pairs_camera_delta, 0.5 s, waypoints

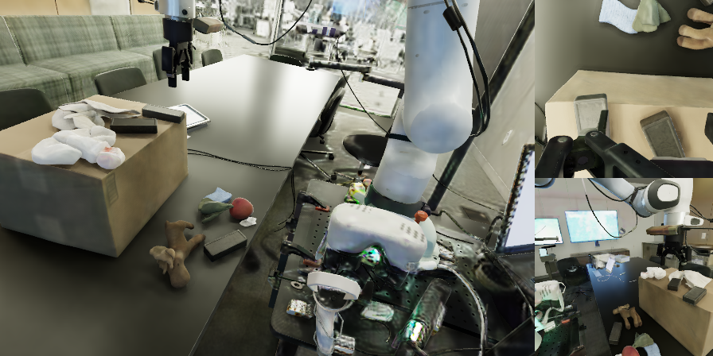R -251 -268 825, -13 85 51, -15 49 -86, 88. Camera 666, 15 -83 -53

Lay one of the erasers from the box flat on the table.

position x=-81 y=+9 z=+116 rotation rx=+1.5 ry=-0.4 rz=+1.0
